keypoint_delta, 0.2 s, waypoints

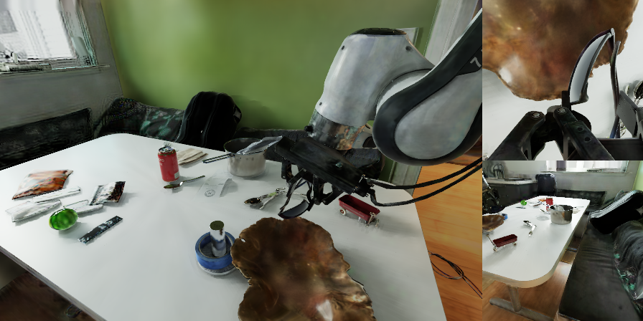R 127 312 440, -19 96 20, -76 -28 59, 51. Camera 439, -1 43 90, 100 3 0

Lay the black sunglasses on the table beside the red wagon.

R576491547483492507536519450
